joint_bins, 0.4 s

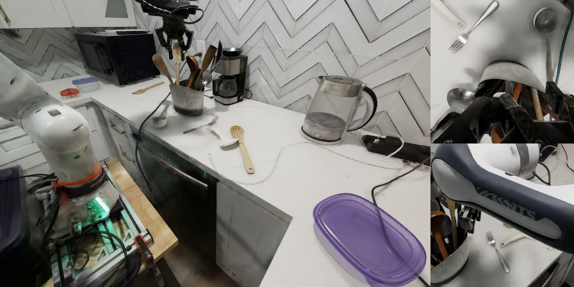R joints 12 -25 -6 -120 4 100 -32, 442 62 293, 3 12 -99, -60 79 7, 40. Camera 42 -592 411, 55 60 -58, 73 -68 0

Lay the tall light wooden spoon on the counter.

140 168 129 181 153 121 108 122
